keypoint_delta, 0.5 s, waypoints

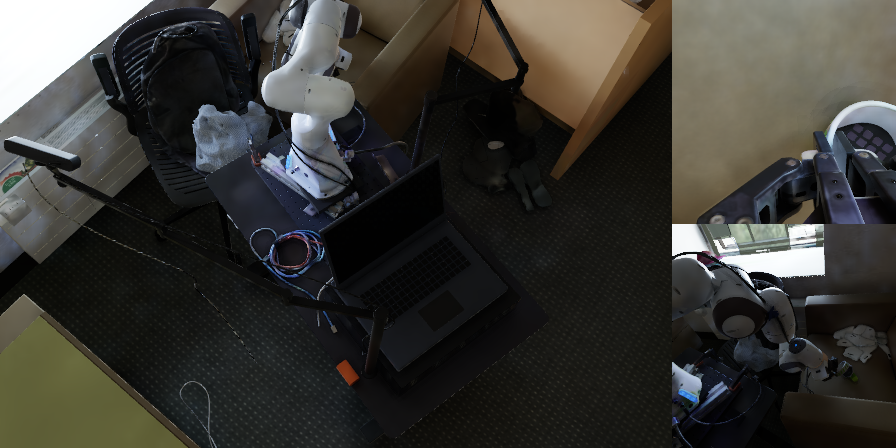R -4 2089 1749, 8 88 47, -39 -41 83, 9. Camera 1856, 1 90 45, 100 -1 0

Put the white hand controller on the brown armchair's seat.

R500494497511514473487490524
